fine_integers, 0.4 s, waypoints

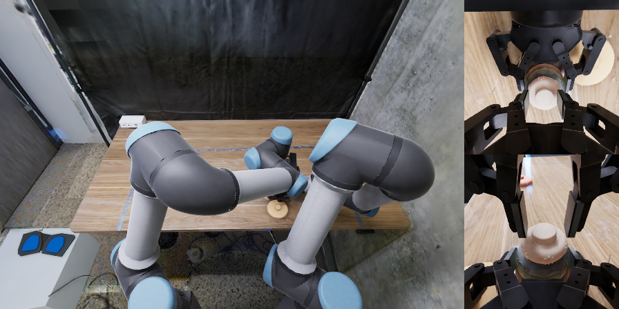R 468 -154 34, 15 87 -47, 98 -17 0, 62. L 472 -153 95, 0 0 -100, -98 18 0, 37. Camera -121 44 930, 68 -2 -74, -3 -100 0
46778,-15376,3423,-17198,-14436,-10265,6205,47184,-15289,9480,-20144,24063,-47,3660

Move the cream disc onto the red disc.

46777,-15376,3421,-17189,-14438,-10270,2178,46983,-15090,8441,-19696,24418,-41,3670
